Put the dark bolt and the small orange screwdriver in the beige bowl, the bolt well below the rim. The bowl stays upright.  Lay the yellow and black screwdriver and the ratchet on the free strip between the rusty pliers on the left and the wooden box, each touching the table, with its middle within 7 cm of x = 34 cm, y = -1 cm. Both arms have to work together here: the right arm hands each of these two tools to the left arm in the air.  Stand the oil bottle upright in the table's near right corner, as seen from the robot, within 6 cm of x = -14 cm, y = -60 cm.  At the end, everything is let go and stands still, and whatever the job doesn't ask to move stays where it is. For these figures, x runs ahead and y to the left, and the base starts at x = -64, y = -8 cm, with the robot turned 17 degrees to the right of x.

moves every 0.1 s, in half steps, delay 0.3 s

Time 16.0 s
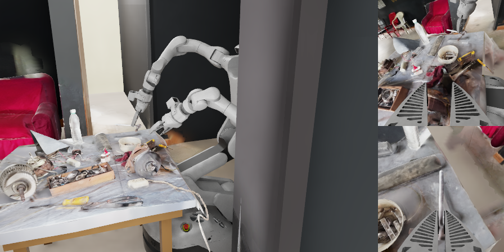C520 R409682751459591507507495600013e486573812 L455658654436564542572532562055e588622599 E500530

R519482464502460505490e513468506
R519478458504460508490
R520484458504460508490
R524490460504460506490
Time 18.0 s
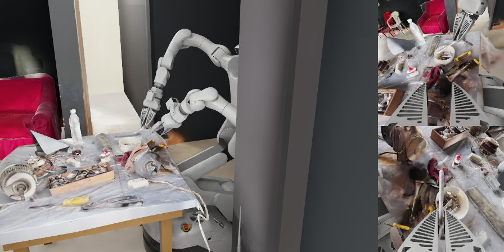C520 R431674715467586461406474523013e491563816 L455660659440566546576530557055e583620599 E500530

R522492459504462506490 L458478581487534500500e392448507
R523494463503468503490 L462478567489530501500
R517492468501472504490 L464476562490528503500
R509494480499484504490 L479484537495516502500e452470511
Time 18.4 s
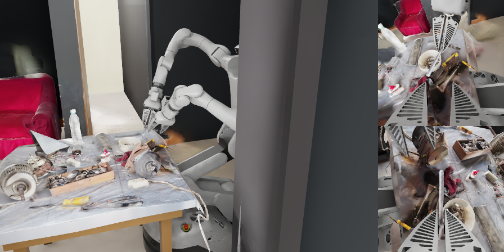C520 R437672707477586455405470492013e490561813 L451664678458573553590529532055e563613599 E500530

R501496492 L489486513e481476500
L493490496
hold
hold
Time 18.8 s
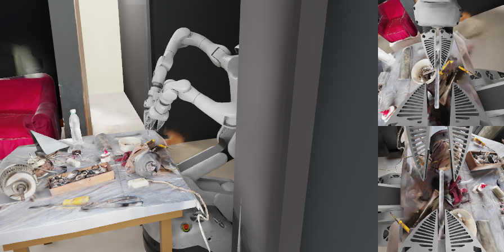C520 R439672703480586453407468481013e489560811 L447662686464575555593531519055e552608601 E500530

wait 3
L490522516
L479544531
L478546535
L480540533498500499500e471498516
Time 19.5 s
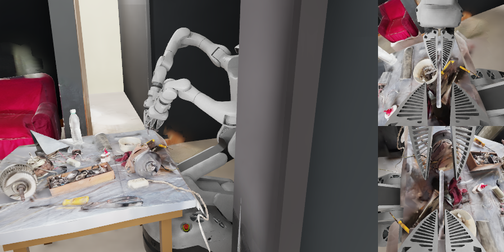C520 R439671703480586453407468481013e489560811 L445662686463575555593531520055e550608602 E500530

L485532526e477492511
L482516515
L489508507499500502460
L497502503500502500460
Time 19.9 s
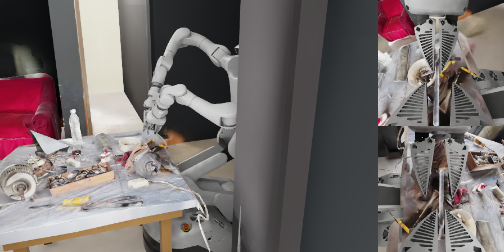C520 R439671703480586453407468481013e489560811 L442672693464576554593531519055e546609605 E500530

L497500501500500500464
L500500500500500500486
L500500500500500500487
L500500500500500500487
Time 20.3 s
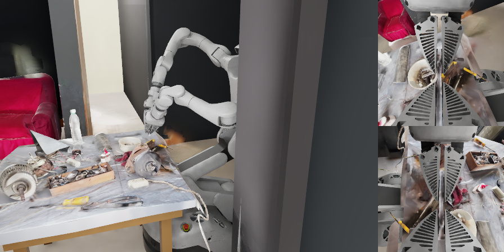C520 R439671703481586453407468481013e489560811 L440673694464576554593531519013e544609606 E500530

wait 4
R500500500502500501528
R500500500502500501528
R500500500501500498523
hold
hold
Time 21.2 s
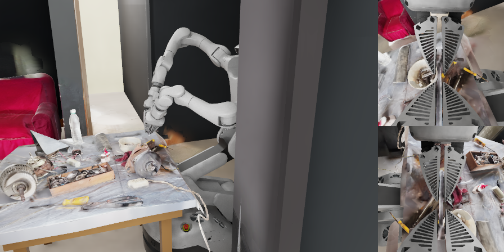C520 R439672703480586453407468480036e489560811 L440673694464576554593531519013e544609606 E500530

R505500498
hold
R509476503 L500500494
R516452508 L503498486
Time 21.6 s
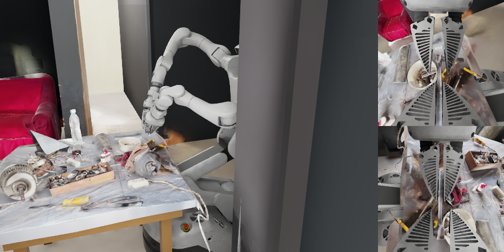C520 R439671703480586453407468481039e489560811 L440673694464576554593531519013e545609605 E500530

R509444518 L507496462
R504452527 L513494443
R482470509496510499506 L526486422502494501490
R461484489492518497506 L535476409503486499490
R447500476491522495506 L550466409503474497490e593462456
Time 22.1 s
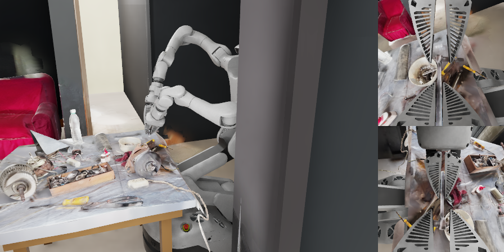C520 R442664705482586453407470480039e492557813 L441672689464576554593531519013e548608603 E500530

R445512471492522493500 L557456412505464498490e605458460
R443518468492524491505e465532467 L560454411505460498490
R446520467492524491500e465536467 L561464413504460493490
R448528474493524489505 L550476414505460491490
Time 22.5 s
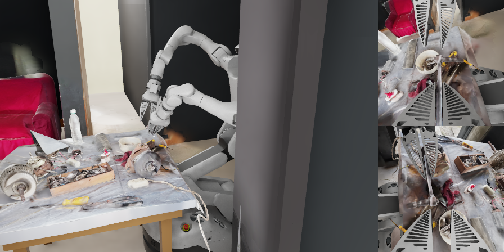C520 R435660701479584450404472493045e491558813 L449664673457574552590530532013e562603596 E500530

R446526471492524491500 L534480412504460493490
R446520467492524493500 L515490412504460493490
R446518465492522493500 L502496412506460494490e527518503
R446518465492522493506 L480502411508460494490e501534503
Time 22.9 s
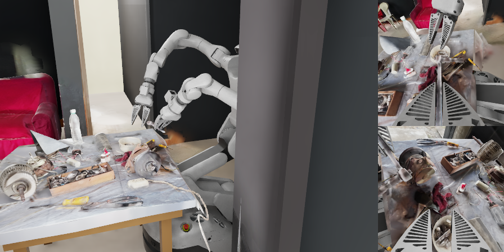C520 R423663693475582448403479513050e484564805 L458652654443572540576526560013e582597592 E500530

R445518462492522493506 L465516416509462492490
R445518462491522490505e476540460 L447510414508462496490
R445516462491522490500e478544459 L433500412508460501490
R448526474492524491505 L430504413509460499490
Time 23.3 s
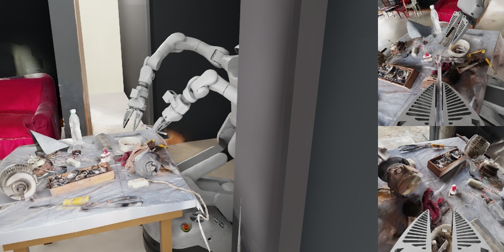C520 R414665686472580447405485528053e479568798 L456651638437573528559521578013e585598593 E500530

R449526470494524492505 L430506415510462497490e444496502
R459528471494522494500 L427498412509462499490
R471534473494518494500 L424486400506460502490
R479536476496512494500 L427492405506460500490
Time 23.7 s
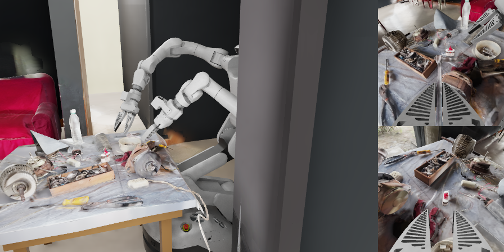C520 R403667678468578446410494544058e475575790 L444655621433573514536515592013e576605594 E500530

R482534479499508497500 L428496408507462498490
R484532480 L431504417506462500490
R484532478 L435516429508462501490
R493520485e499526485 L443546449511462499490
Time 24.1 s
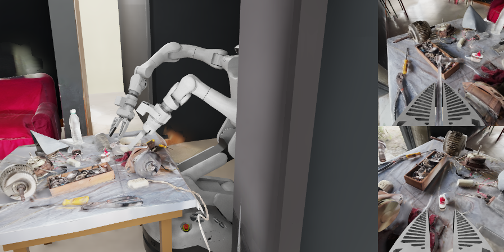C520 R397673672465577447416500554059e473582782 L429657599433575497505509599013e562603596 E500530

R498508493e501516498 L446562460509462499490e444516529
R497508508 L455586476509462499490e451520532
R495504509 L460588474508460501490
R495502509 L472590484508468501490
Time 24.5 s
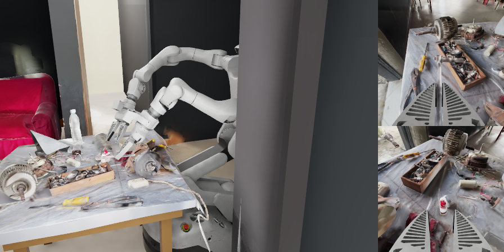C520 R396677668465577446416500555059e473585778 L419664586437576484481505598013e551606601 E500530

R496504507 L480590495507476498490
R496502505 L489580494503486499490
R499502504 L492572499
L496542499
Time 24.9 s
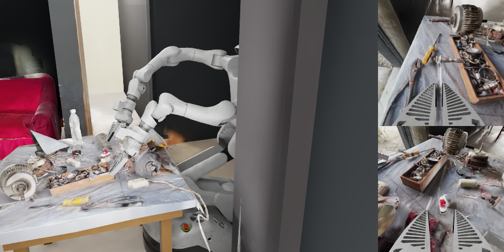C520 R395677669465577447416500555059e473586778 L413682582442577473458501591013e543610607 E500530

L499514497
L497498497
L499498497
L499498497
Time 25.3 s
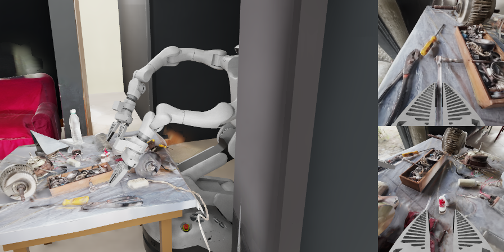C520 R395677669465577447416500555059e473586778 L412693582444578472455500589013e540613610 E500530

L499498497
L499498497
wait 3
R487520487497500501500 L499506497
R475540475 L499514497
R475554462 L501518498
R477556456 L500518500
R482550460 L502518501
